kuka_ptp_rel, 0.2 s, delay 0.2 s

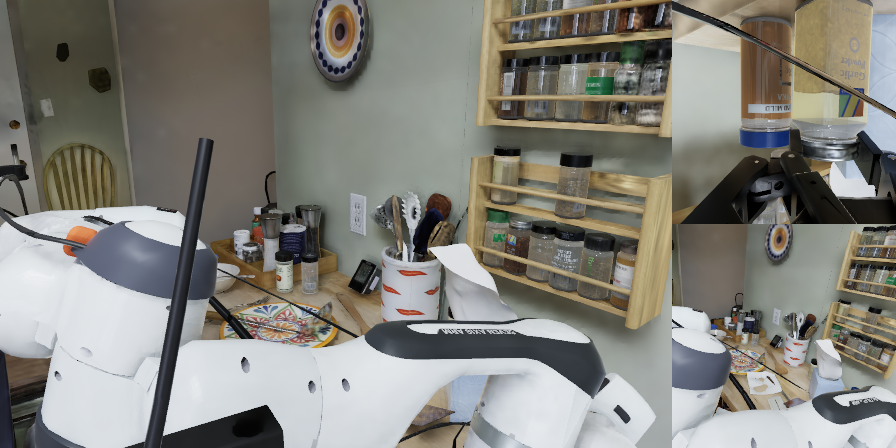R joints 68 -84 -110 -98 1 125 -107, 521 -389 101, 72 65 -25, -67 74 2, 43. Camera -130 -726 542, 58 77 -26, 80 -60 0

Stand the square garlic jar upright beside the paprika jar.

PTP_REL {A1 0.19, A2 0.38, A3 -0.26, A4 0.10, A5 0.61, A6 0.03, A7 -0.54}
GRIP(2.6)
